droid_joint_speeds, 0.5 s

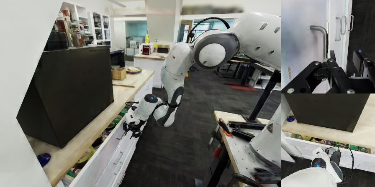R joints -3 66 -9 -96 -54 193 -38, 658 -36 -130, 39 -1 -92, -92 2 -39, 37. Camera 420 471 469, 27 -85 -45, -95 -32 3

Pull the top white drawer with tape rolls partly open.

[-0.20, 0.10, 0.25, 0.25, 0.00, -0.21, -0.16, 0.57]
